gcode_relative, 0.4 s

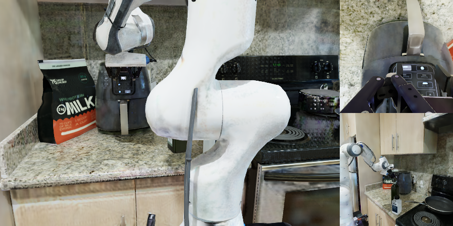R 616 196 247, 50 3 -86, -4 100 2, 51. Camera -454 139 398, 96 -11 -25, -12 -99 0

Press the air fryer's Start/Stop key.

G91 G1 X-1.9 Y0.7 Z2.5 A0.1 B-0.1 C0.3 S87.6
